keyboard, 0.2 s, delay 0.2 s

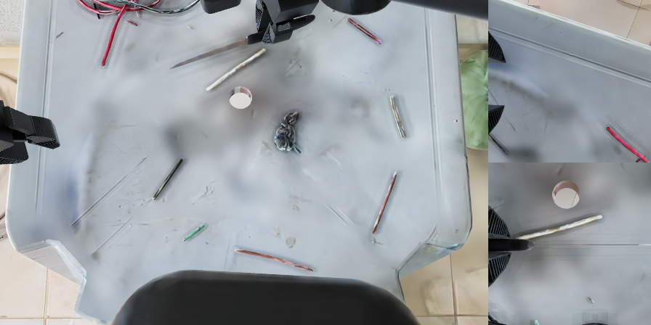R 56 793 365, -11 99 -6, -36 1 93, 14. L -257 743 176, 29 95 10, 90 -31 29, 41. Camera 851, 2 98 20, 100 -2 0

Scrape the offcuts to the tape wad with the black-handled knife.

R> d3 f4 w7 i2 q3 l1 x14
